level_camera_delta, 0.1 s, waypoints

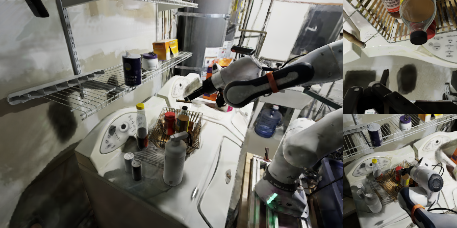R 112 369 768, -61 66 43, -57 0 -82, 84. Camera 628, 3 53 85, 100 -5 0

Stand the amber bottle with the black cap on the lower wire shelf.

R500510500500500500468
